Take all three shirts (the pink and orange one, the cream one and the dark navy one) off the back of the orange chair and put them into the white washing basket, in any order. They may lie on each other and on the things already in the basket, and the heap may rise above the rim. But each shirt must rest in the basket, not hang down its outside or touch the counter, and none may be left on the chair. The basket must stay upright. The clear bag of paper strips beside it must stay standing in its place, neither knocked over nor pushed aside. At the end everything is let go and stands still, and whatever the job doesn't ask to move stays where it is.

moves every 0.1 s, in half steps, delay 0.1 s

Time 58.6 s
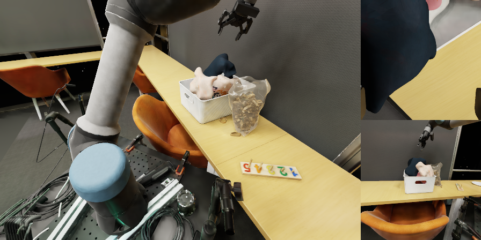C538 R559532461475590536404472504085

hold
hold
hold
hold
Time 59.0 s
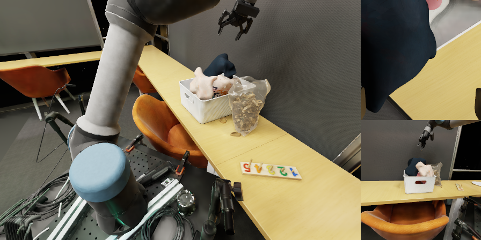C538 R559532461475590536404472504085

done
